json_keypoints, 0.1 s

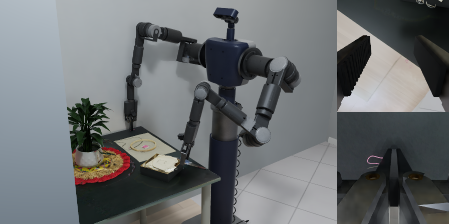R 412 -448 16, 1 -4 -100, 100 1 1, 0. L 533 303 151, 11 -17 -98, -83 -56 1, 47. Camera 1374 1420 893, -52 -78 -34, -83 56 0
{"right": {"points": [411.3, -443.4, 135.7, 402.4, -448.0, 15.7, 422.4, -447.8, 15.9]}, "left": {"points": [520.3, 323.6, 268.5, 505.7, 284.0, 151.3, 560.9, 321.3, 150.8]}}

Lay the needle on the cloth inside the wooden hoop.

{"right": {"points": [411.3, -431.2, 135.7, 401.7, -435.3, 15.8, 421.7, -435.0, 15.8]}, "left": {"points": [520.0, 323.5, 268.5, 505.1, 283.6, 151.2, 561.4, 321.7, 150.8]}}
